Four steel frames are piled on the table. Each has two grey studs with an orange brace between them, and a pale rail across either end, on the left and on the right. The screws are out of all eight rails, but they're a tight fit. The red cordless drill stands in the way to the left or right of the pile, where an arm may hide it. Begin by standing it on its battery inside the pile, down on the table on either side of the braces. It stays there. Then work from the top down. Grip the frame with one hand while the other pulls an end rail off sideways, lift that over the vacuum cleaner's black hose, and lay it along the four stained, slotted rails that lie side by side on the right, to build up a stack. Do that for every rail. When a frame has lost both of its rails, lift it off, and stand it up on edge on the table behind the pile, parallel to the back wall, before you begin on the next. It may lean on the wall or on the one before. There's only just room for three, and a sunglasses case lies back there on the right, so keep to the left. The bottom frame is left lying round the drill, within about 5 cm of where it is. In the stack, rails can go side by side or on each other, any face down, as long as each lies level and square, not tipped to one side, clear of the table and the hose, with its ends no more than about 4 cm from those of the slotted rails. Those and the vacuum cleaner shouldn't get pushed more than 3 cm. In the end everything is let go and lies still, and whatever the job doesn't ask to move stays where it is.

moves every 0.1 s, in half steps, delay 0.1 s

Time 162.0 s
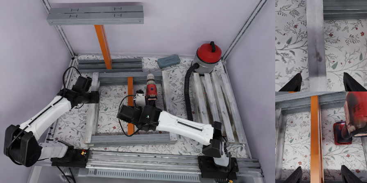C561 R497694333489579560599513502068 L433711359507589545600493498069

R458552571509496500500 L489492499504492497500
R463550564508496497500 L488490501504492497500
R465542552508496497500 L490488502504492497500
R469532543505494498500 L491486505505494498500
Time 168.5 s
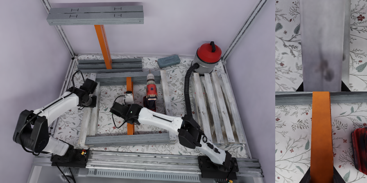C561 R486724349494578562600503506030 L424726356487595530599513499033

R509506500 L457500484496488494490
R509504500 L466498484497486521490
R511506501 L475496484498482546490
R509504500 L476496484499480559490
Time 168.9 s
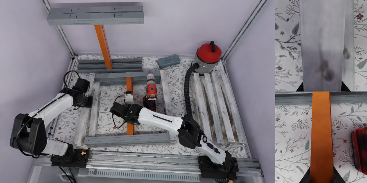C561 R486724349494578562600503507030 L422726356495595529600507496033

R509504500 L469498486497482534490
R509504500 L460500486496484503490
R504504500 L450502483495490482490
R504504500 L449502482496490467490
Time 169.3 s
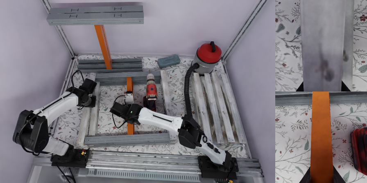C561 R486724350494578562600503506030 L423726357487595530599514499033

R504504500 L458500482496488494490
R504504500 L470498484499484522490
R504504500 L477496483498480546490
R506504501 L479496484499480559490
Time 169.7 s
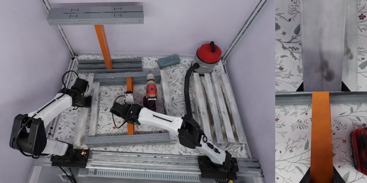C561 R486724350494578562600503506030 L421726357495595530600507496033

R504504500 L469496486495482533490
R504504500 L462500487496486505490
R504504500 L456502486495490478490
R504504500 L454502485496490463490
